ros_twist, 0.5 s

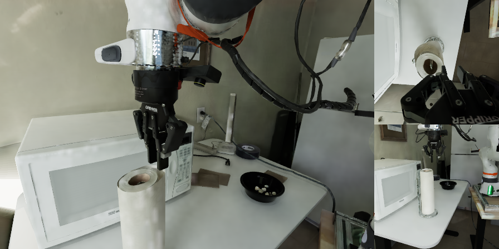R 427 333 354, 0 0 -100, -99 16 0, 30. Camera 193 548 520, 59 -76 -29, -78 -62 4

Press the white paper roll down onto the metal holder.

finished: true
